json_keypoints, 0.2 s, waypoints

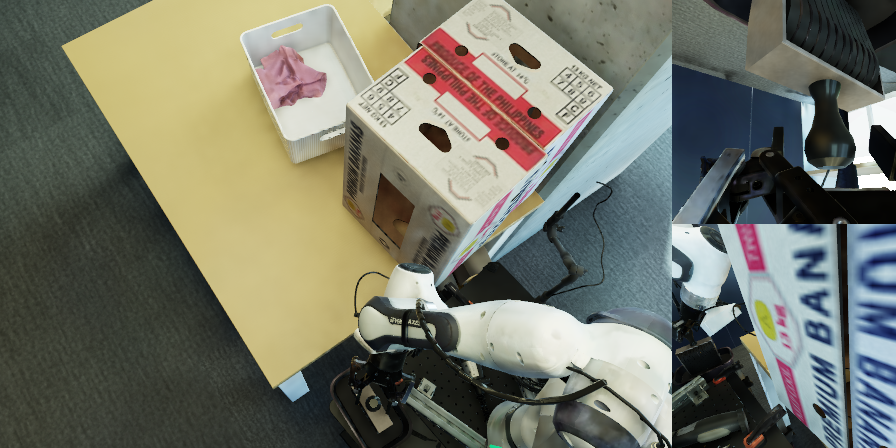R 254 243 171, -44 61 -66, -81 -58 0, 65. Camera 241 366 1509, 28 -22 -93, -61 -79 1
{"arm": {"points": [305.9, 169.5, 249.7, 288.4, 267.7, 170.6, 218.8, 218.2, 170.6]}}

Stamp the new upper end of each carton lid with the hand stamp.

{"arm": {"points": [325.4, 141.0, 299.4, 307.0, 239.4, 220.6, 237.4, 190.4, 221.7]}}
